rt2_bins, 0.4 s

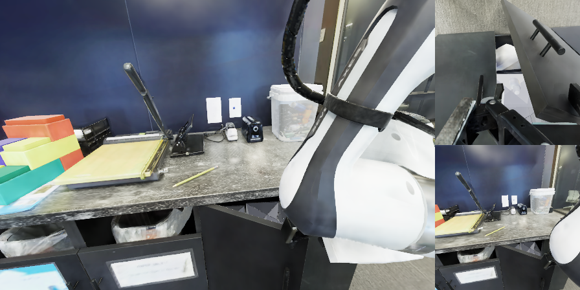R 568 116 -68, 24 9 -97, -3 100 8, 76. Camera 267 319 329, 93 -1 -37, -4 -100 -6

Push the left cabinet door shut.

0 173 109 128 122 104 127 41
